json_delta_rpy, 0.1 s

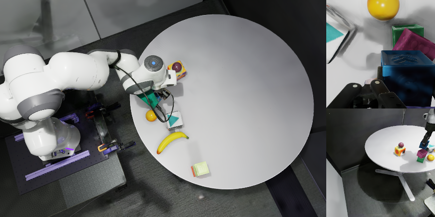R 494 10 163, 2 -1 -100, -42 91 -2, 55. Camera 346 -398 1423, 11 25 -96, 92 -39 0

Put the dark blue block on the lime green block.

{"arm": {"position": {"x": 1.7, "y": -14.2, "z": 3.7}, "rotation": {"roll": 0.0, "pitch": 0.1, "yaw": -1.0}, "grip": 0.16}}
